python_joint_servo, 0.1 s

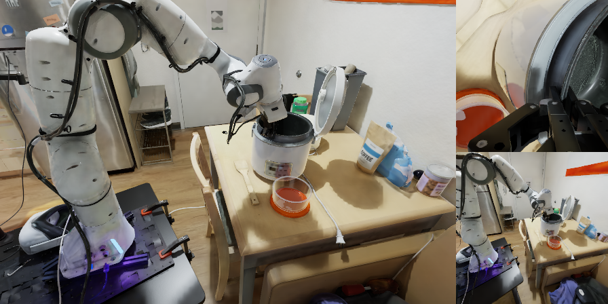R joints 2 11 -7 -120 24 150 42, 656 -28 232, 37 17 -91, 84 35 40, 11. Camera 68 -610 702, 45 69 -56, 84 -54 0
arm.servo_j([0.039, 0.186, -0.120, -2.102, 0.425, 2.614, 0.739])
arm.gripper.move(0.011)

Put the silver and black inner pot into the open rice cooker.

arm.servo_j([0.038, 0.185, -0.113, -2.125, 0.437, 2.659, 0.720])
arm.gripper.move(0.000)
